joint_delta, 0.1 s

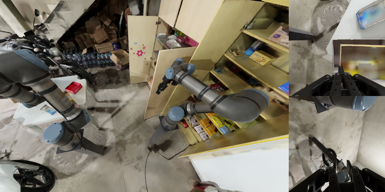R joints -73 -63 -126 -105 137 -244, 181 -309 475, -49 61 -62, -74 8 66, 30. L joints -53 -111 -131 -28 89 -90, 430 585 149, 0 -1 -100, 80 60 0, 2. Camera -274 -24 1078, 57 -21 -79, -21 -97 11

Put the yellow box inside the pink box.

R500500500500500500499 L507498495509505495498
